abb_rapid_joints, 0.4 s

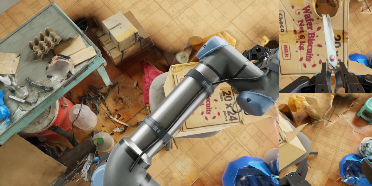R joints -72 -54 -113 -76 83 14, 375 -332 548, 48 2 -88, 3 -100 -1, 87. L joints -106 -103 -71 -95 90 -51, 527 -13 482, 0 0 -100, 56 -83 0, 23. Camera 181 225 1297, 20 10 -97, 46 -89 0
T_ROB_R: MoveAbsJ [-71.9,-53.9,-112.7,-75.7,82.8,13.9], vmax, fine, tool0;
T_ROB_R: g_MoveTo 87.2;
T_ROB_L: MoveAbsJ [-106.2,-103.5,-71.5,-95.3,90.1,-51.3], vmax, fine, tool0;
T_ROB_L: g_MoveTo 22.8;

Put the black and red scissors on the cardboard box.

T_ROB_L: MoveAbsJ [-107.6,-103.1,-71.0,-96.0,90.1,-52.2], vmax, fine, tool0;
T_ROB_L: g_MoveTo 0.2;
